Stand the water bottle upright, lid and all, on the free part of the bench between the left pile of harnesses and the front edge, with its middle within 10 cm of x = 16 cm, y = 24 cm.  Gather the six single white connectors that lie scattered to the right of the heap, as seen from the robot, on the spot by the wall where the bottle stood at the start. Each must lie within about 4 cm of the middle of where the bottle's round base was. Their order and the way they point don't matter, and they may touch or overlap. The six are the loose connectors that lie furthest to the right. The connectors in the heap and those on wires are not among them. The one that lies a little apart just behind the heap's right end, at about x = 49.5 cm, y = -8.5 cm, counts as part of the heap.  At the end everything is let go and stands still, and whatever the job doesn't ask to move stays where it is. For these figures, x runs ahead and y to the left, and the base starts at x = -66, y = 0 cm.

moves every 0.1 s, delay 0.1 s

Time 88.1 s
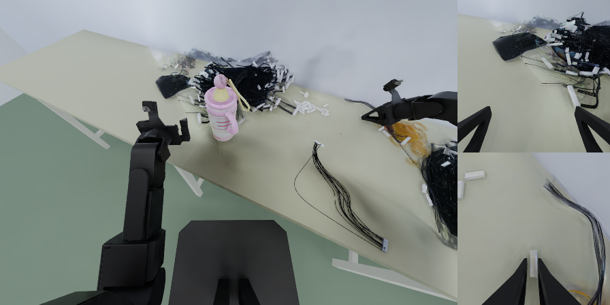C559 R635608355473581552589500546011e636533265 L451595340502534594600497499099e438609223

R500500500500500500495
R501500500500500500495
R501500500500500500495
R501500500500500500495
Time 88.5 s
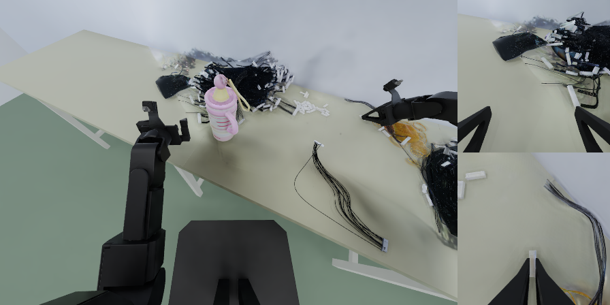C559 R635608355473581552589500546006e636533265 L451595340502534594600497499099e438609223

R501500500500501500495
R501500500500501500507
hold
hold
hold
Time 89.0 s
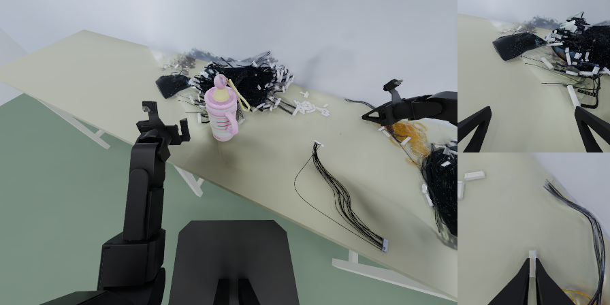C559 R635608355474581552589500545007e636533265 L451595340502534594600497499099e438609223

R500488500
R500476500
R493469507502503500500
R488465514504508500500
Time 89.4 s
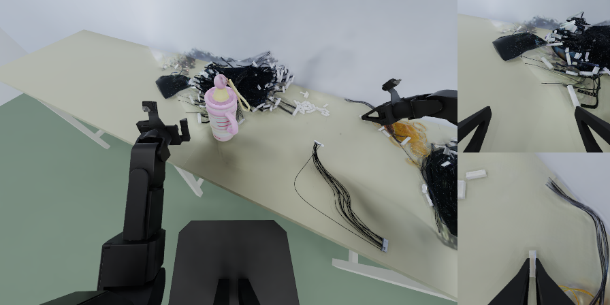C559 R634607355475583550590501543006e636532265 L451595340502534594600497499099e438609223

R476473519505511501500
R468480524506512501500
R472487516504506501500
R467489517504506502500
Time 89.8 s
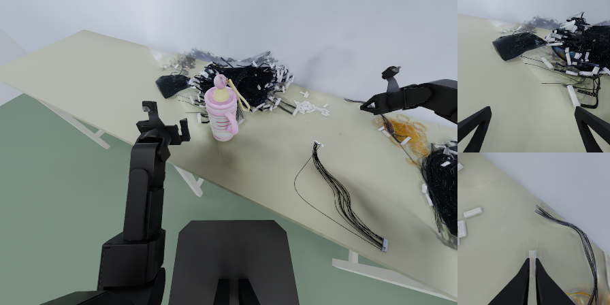C559 R629601361487581557597498525006e637531264 L451595340502534594600497499099e438609223

R467491522504512502500
R466492517503505503500
R463494517503505503500
R471493520503513501500
